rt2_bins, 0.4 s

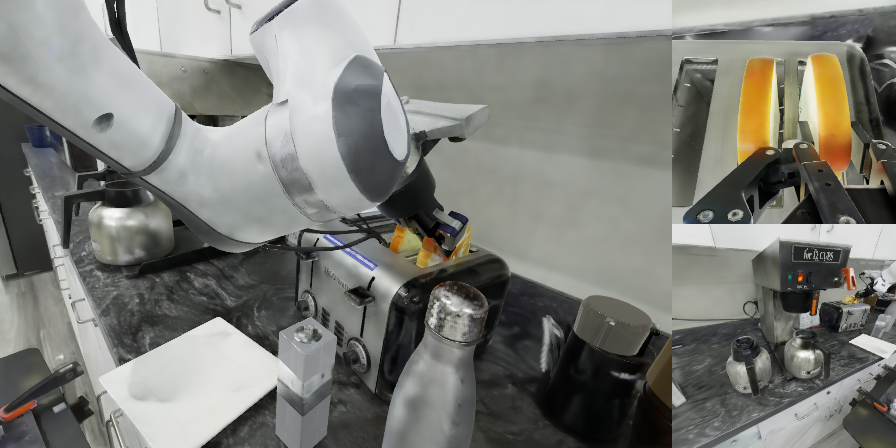R 559 -320 212, 71 -19 -68, -26 -97 -1, 31. Camera 123 -470 387, 74 57 -35, 63 -77 9

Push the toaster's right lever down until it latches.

0 126 128 129 128 128 128 164
